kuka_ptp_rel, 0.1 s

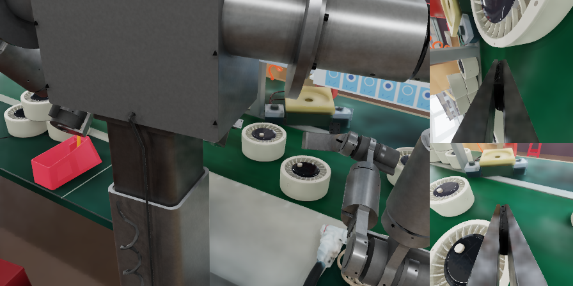R joints 93 -94 -81 -92 6 38 -18, 569 -206 136, 81 30 -51, 32 -95 -5, 0. L joints 52 87 -10 -60 14 75 -2, 627 108 89, 78 1 -63, -63 1 -78, 0. Torso joints 137. Base. Camera -707 -440 887, 78 36 -51, 42 -91 0

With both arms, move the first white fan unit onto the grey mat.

R: PTP_REL {A1 0.73, A2 -0.10, A3 -0.63, A4 0.68, A5 -0.27, A6 0.06, A7 0.64}
